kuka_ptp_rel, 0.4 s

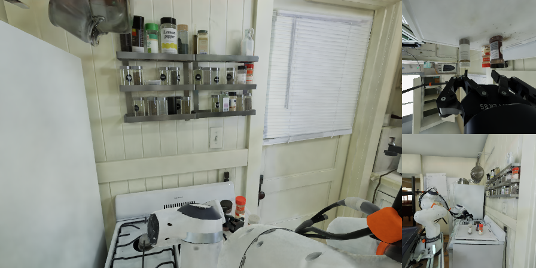R joints -61 -60 96 -141 -4 119 110, 407 30 195, 9 -92 -38, 100 8 3, 70. Camera -3 498 638, 77 -60 -23, -62 -79 0

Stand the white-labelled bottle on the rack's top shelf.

PTP_REL {A1 -0.72, A2 -0.13, A3 1.31, A4 -0.49, A5 0.94, A6 -1.91, A7 0.51}
GRIP(70.2)
